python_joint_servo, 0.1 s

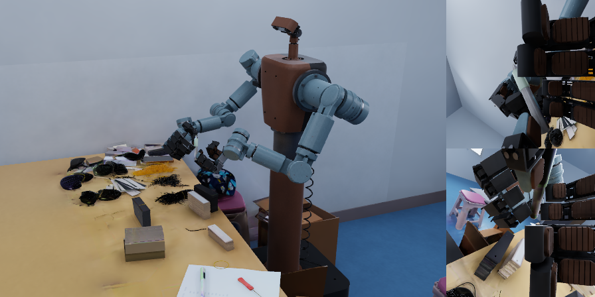R joints 140 -92 -106 -37 -55 -52 123, 439 12 239, -62 64 -45, -72 -69 2, 12, tips -66 -79 100, -72 -107 109, -46 -107 101, -14 -81 60, 5 -92 53. L joints -120 -81 -59 90 -59 -81 11, 434 25 213, 74 -48 47, -23 -84 -49, 19, tips -72 84 99, -71 112 107, -48 121 105, -12 83 62, 8 91 52. Camera 937 1743 893, -32 -88 -34, -94 34 0
right.servo_j([2.450, -1.609, -1.842, -0.651, -0.952, -0.899, 2.146])
right.gripper.move(0.012)
right.move_thumb(-0.066, -0.079, 0.100)
right.move_index(-0.072, -0.107, 0.109)
right.move_middle(-0.046, -0.107, 0.101)
right.move_ring(-0.014, -0.081, 0.060)
right.move_little(0.005, -0.092, 0.053)
left.servo_j([-2.093, -1.421, -1.037, 1.572, -1.037, -1.407, 0.189])
left.gripper.move(0.019)
left.move_thumb(-0.072, 0.084, 0.099)
left.move_index(-0.071, 0.112, 0.107)
left.move_middle(-0.048, 0.121, 0.105)
left.move_ring(-0.012, 0.083, 0.062)
left.move_little(0.008, 0.091, 0.052)

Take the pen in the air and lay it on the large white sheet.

right.gripper.move(0.010)
right.move_thumb(-0.066, -0.079, 0.101)
right.move_ring(-0.014, -0.081, 0.059)
left.servo_j([-2.094, -1.425, -1.037, 1.564, -1.036, -1.404, 0.192])
left.gripper.move(0.018)
left.move_thumb(-0.072, 0.083, 0.100)
left.move_ring(-0.012, 0.082, 0.061)
